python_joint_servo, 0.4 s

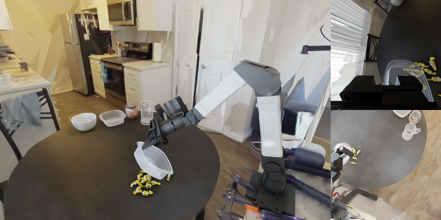R joints 5 105 54 18 -25 49, 440 140 197, 71 49 -50, -14 -61 -78, 14. Camera 52 578 625, 51 -76 -41, -83 -56 0
arm.servo_j([0.084, 1.831, 0.938, 0.307, -0.440, 0.853])
arm.gripper.move(0.014)

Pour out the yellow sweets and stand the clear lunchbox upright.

arm.servo_j([-0.031, 1.723, 0.947, 0.124, -0.400, 0.531])
arm.gripper.move(0.000)
